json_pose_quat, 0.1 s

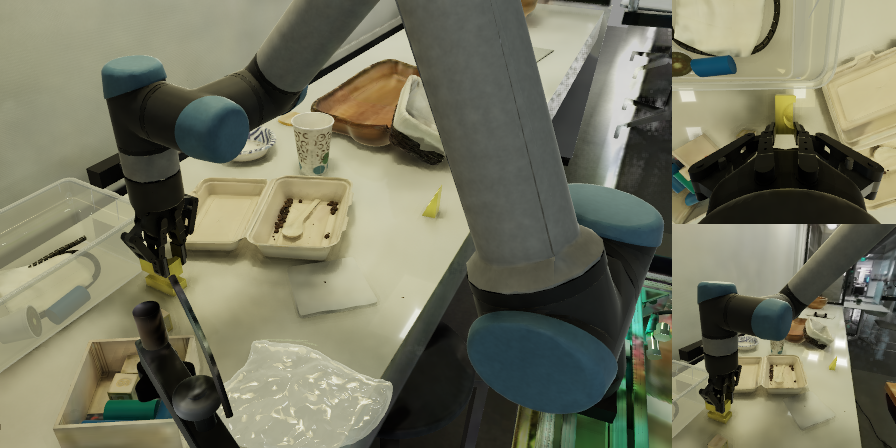R 560 22 62, 1 0 -100, -13 -99 0, 28. Camera 69 553 580, 32 -77 -56, -93 -38 0
{"arm": {"position": [0.560, 0.022, 0.062], "rotation": [0.000, 0.998, -0.065, 0.003], "gripper": 0.028}}

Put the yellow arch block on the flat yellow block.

{"arm": {"position": [0.558, 0.022, 0.051], "rotation": [0.000, 0.998, -0.066, 0.002], "gripper": 0.000}}
